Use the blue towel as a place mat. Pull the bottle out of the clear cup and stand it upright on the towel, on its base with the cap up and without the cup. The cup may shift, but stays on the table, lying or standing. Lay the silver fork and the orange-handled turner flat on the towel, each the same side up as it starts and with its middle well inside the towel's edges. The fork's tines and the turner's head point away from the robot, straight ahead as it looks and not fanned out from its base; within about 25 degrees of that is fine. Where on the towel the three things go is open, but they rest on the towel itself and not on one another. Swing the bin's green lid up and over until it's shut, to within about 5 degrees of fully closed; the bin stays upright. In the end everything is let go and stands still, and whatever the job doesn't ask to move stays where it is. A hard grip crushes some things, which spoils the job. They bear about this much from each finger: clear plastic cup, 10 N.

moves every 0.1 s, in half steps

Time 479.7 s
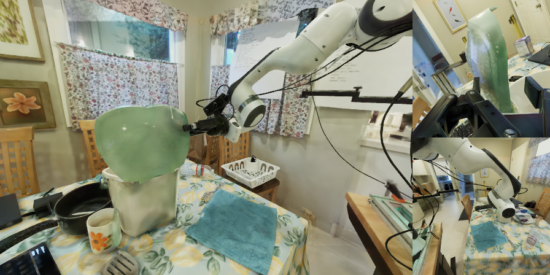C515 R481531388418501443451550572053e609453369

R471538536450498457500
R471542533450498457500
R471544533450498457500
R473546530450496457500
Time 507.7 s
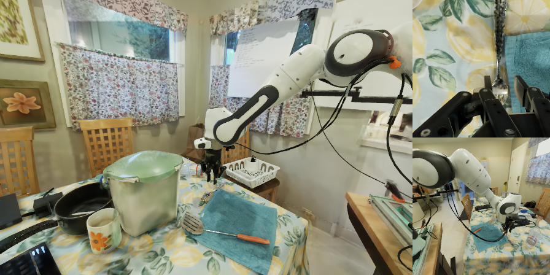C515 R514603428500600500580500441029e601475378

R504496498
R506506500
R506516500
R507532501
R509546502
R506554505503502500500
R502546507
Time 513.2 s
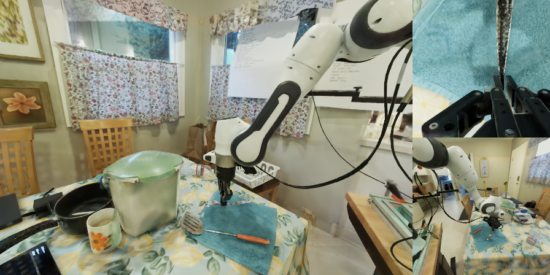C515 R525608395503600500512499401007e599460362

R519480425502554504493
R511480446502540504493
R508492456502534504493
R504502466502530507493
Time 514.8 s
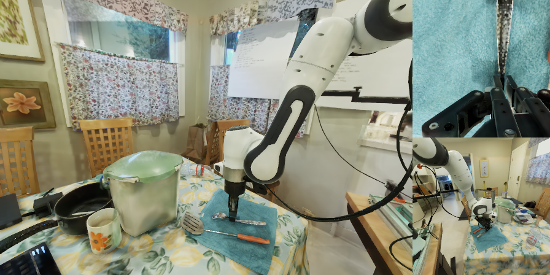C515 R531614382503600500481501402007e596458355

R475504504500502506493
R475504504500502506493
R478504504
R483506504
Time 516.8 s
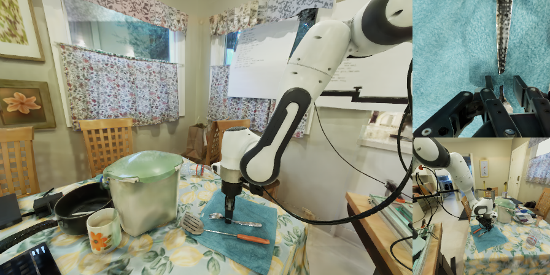C515 R528614383501600500480500402031e595460355

R503486500500500500540
R503476500500500500540
R502452507501500501539
R503434511501500501530
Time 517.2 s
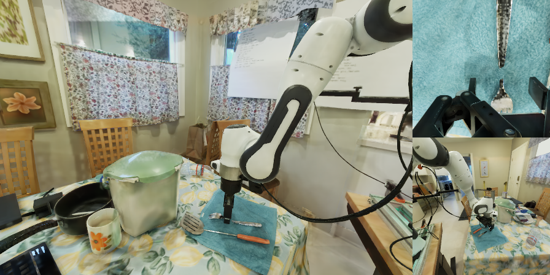C515 R526611384499600501480501402067e596458354

R502424537502500504521
R502422561503498505512
R500440581502498507500
R501460592503498508500
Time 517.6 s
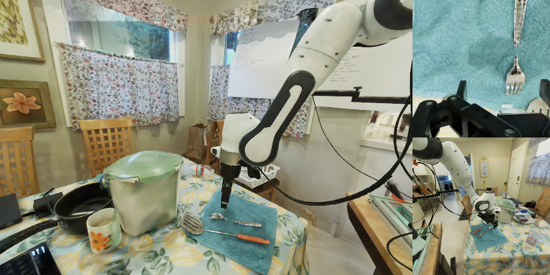C515 R524601393494600504481503402084e600453355

R497478594503498508500
R492492566502498507500
R481496566500498508500
R473498569501498511500
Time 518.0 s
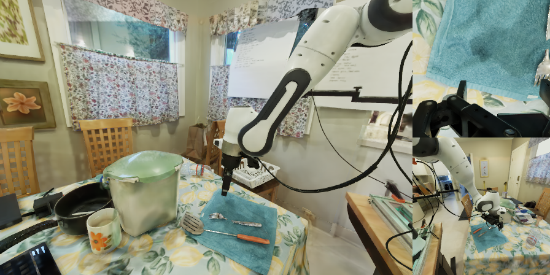C515 R525597405491599506481504402084e603453360

R466498583502496515500
R470504570502498513500
R470508575502498513500
R467510578502498513500
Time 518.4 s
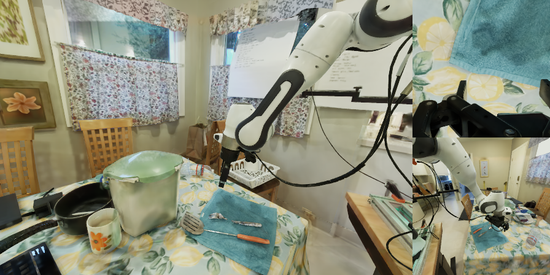C515 R523595416485599508482506402084e605454364

R462508587502498515500
R466508574502498513500
R466508577502498513500
R465508581504498514500
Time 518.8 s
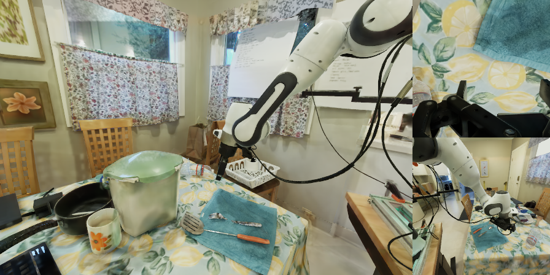C515 R520593428480597511483507402084e606457370

R461506589502498515500
R466508574502498513500
R466508580501498514500
R465508584502498515500
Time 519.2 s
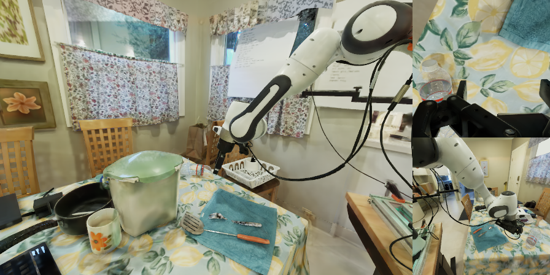C515 R517592439474596513483508402084e607461375

R463506593504498517500
R467510578504498514500
R468512581504498514500
R465512581502498515500
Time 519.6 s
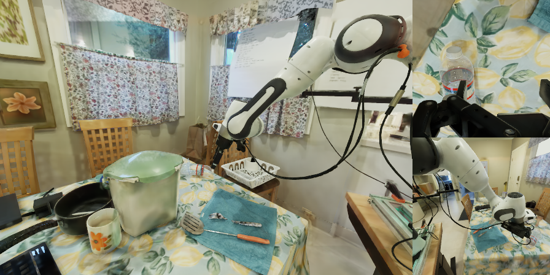C515 R515590450469594515484510402084e609466380

R463510583502498515500
R467512575501498514500
R470516567501500511500
R472520555499500510500
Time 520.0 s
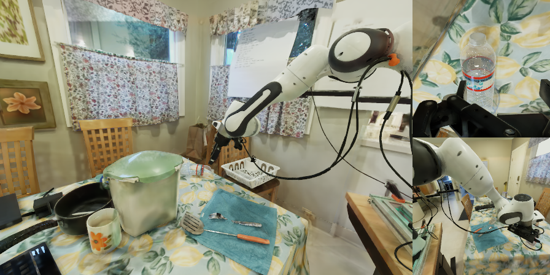C515 R512589460464592517484512402084e610471384

R473522545499500507500
R477522538497498506500
R480520531497498506500
R486520528496498504500
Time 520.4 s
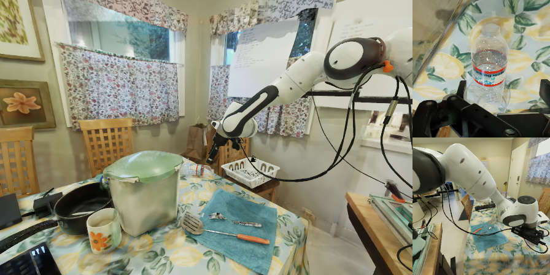C515 R509590466461590519484513402084e610477387

R490518520
R491520519
R490524518
R488526516495500503500
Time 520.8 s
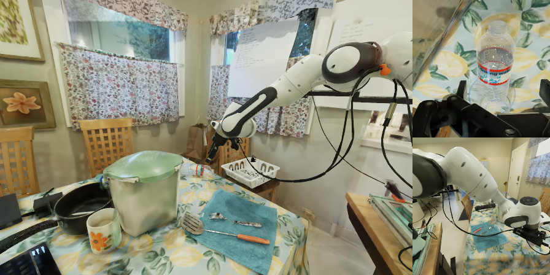C515 R508590468460590519484513402084e610479388

R491524513
R495522509
R497520506
R499516504
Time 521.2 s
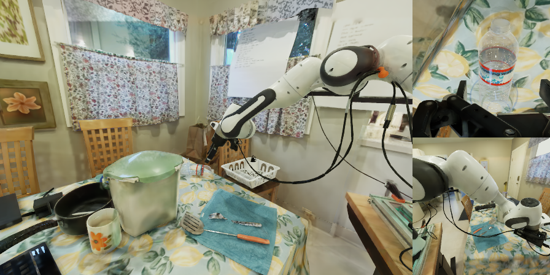C515 R507592469459589518484513402084e609481388

R497516503
R497514503
R499514504
R500510503
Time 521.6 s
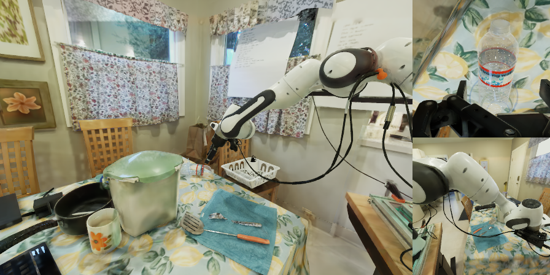C515 R507593469459590517484511402084e610483389

R500506503
hold
hold
hold
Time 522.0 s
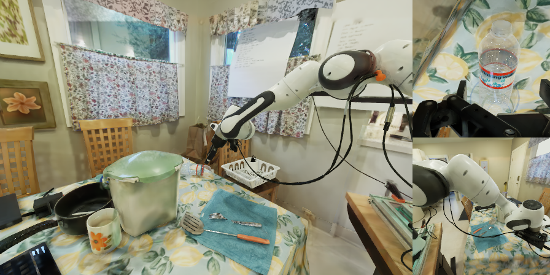C515 R507594470458589516484510402084e610484389

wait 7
R499508499
R496516499
R489536501
R480556504
R472570510
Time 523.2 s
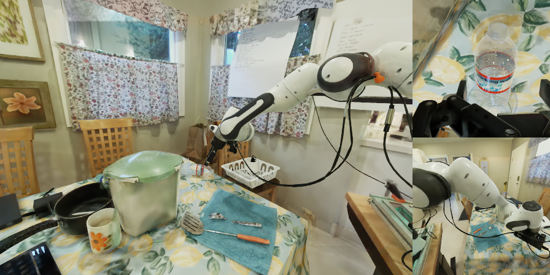C515 R506596469459590515484509402084e609486390

R467572516503498500500
R469566520
R473550521
R477540522506500500500
